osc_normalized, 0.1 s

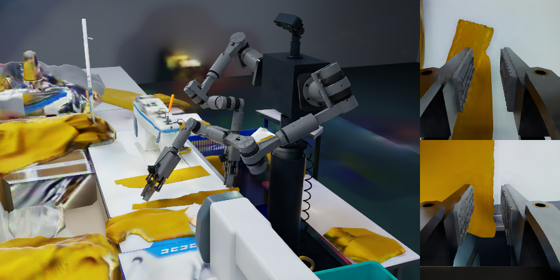R 287 101 31, 19 10 -98, -8 -99 -12, 24. L 626 100 34, 58 2 -82, 3 -100 0, 23. Camera 946 1672 838, -33 -88 -34, -94 35 0

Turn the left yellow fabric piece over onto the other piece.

[-0.008, 0.003, -0.036, 0.000, 0.004, -0.002, 0.42, -0.001, -0.001, -0.022, 0.000, 0.000, 0.000, 0.42]
